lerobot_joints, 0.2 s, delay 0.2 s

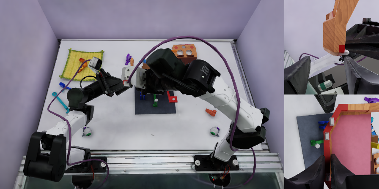R joints 62 96 124 -73 5 -35, 214 23 350, 40 58 -71, 90 -7 44, 7. L joints -12 69 28 73 53 -98, 239 97 323, 35 -89 31, -38 17 91, 45. Camera -164 54 954, 49 -2 -87, -2 -100 1
{"right_j1.pos": 62.0, "right_j2.pos": 96.4, "right_j3.pos": 124.1, "right_j4.pos": -72.6, "right_j5.pos": 5.1, "right_j6.pos": -34.5, "right_grip.pos": 9, "left_j1.pos": -11.5, "left_j2.pos": 69.2, "left_j3.pos": 27.7, "left_j4.pos": 72.9, "left_j5.pos": 53.4, "left_j6.pos": -98.0, "left_grip.pos": 55}

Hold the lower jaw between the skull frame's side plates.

{"right_j1.pos": 62.0, "right_j2.pos": 96.4, "right_j3.pos": 124.1, "right_j4.pos": -72.6, "right_j5.pos": 5.1, "right_j6.pos": -34.5, "right_grip.pos": 0, "left_j1.pos": -14.1, "left_j2.pos": 70.3, "left_j3.pos": 31.6, "left_j4.pos": 69.8, "left_j5.pos": 51.5, "left_j6.pos": -94.9, "left_grip.pos": 55}
